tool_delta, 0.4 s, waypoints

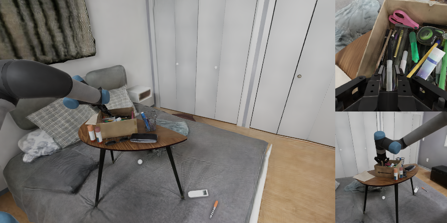R -397 470 1034, 42 85 33, 49 10 -87, 18. Camera 572, -1 41 91, 100 2 0

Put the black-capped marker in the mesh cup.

R494500523500500500500
